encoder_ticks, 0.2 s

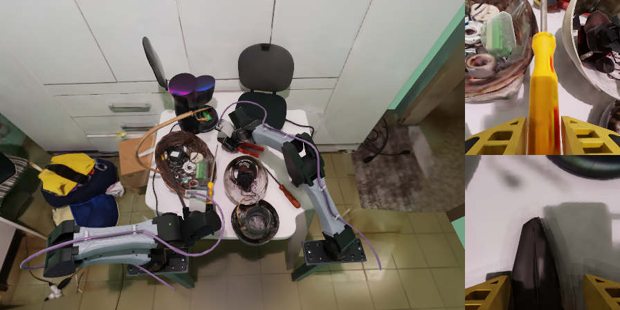R joints 33 141 111 -25 -10 -23, 491 42 18, 39 45 -81, 84 -53 11, 51. L joints -78 51 28 -33 -45 -56, 157 127 122, 77 -25 -59, -21 -97 13, 20. Camera -178 38 957, 53 -1 -85, -5 -100 -2
2421,3653,3309,1768,1938,1781,51,1159,2629,2368,1673,1539,1415,20

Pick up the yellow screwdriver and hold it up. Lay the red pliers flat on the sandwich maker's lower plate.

2431,3665,3305,1779,1942,1789,52,1159,2629,2368,1673,1539,1415,0
